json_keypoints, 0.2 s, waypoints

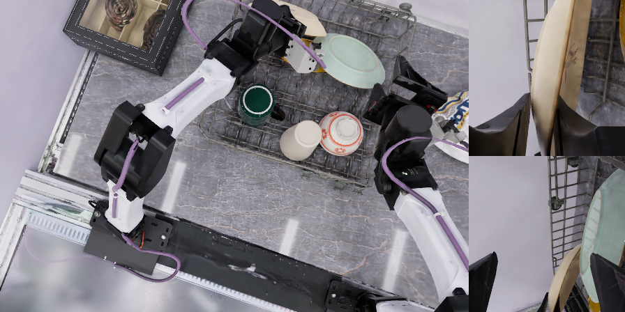R 491 -149 181, 93 -10 -35, -35 4 -94, 85. L 572 105 148, 75 -44 -49, -54 0 -84, 18. Camera 149 86 878, 11 4 -99, 32 -95 0
{"right": {"points": [379.4, -137.0, 223.7, 509.3, -151.3, 230.2, 472.6, -146.9, 132.4]}, "left": {"points": [482.0, 158.0, 206.3, 561.8, 105.2, 131.4, 582.7, 105.1, 163.7]}}

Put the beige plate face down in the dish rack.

{"right": {"points": [379.4, -137.0, 223.9, 509.4, -151.5, 230.5, 472.6, -146.7, 132.4]}, "left": {"points": [455.7, 157.0, 213.2, 539.5, 103.5, 142.5, 561.1, 104.7, 180.7]}}
